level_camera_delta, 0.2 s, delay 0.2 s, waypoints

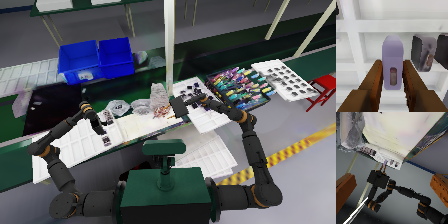R -9 870 669, -87 45 -18, 38 40 -83, 69. L -467 913 547, -1 100 2, 49 2 -87, 15. Camera 1001, 0 79 62, 100 0 0

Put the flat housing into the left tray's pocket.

R500500500500499499499 L499512498500500500485
